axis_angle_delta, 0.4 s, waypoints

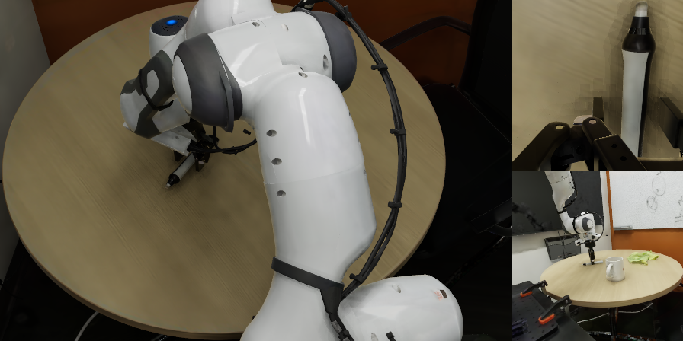R 601 212 18, -3 -2 -100, 56 83 -3, 48. Camera -371 120 1168, 63 -3 -77, -5 -100 0

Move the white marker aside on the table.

position: 0.3 0.2 -0.1; rotation: 0.54 -0.57 0.61 1.9; gripper: 4.8
